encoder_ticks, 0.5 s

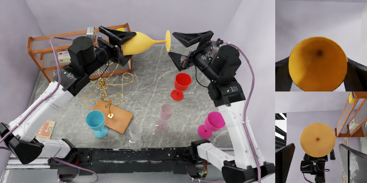R joints 13 58 75 -17 -18 90, 294 -151 470, 86 51 0, 0 0 -100, 90. L joints -39 75 84 -10 2 -90, 306 5 467, 76 -65 -1, 1 0 100, 81. Camera -189 -3 949, 51 -2 -86, -1 -100 2
2194,2713,2906,1852,1841,3077,90,1604,2902,3009,1930,2066,1026,81

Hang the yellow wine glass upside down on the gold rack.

2194,2714,2906,1852,1841,3077,90,1570,2903,3012,1935,2073,1018,68
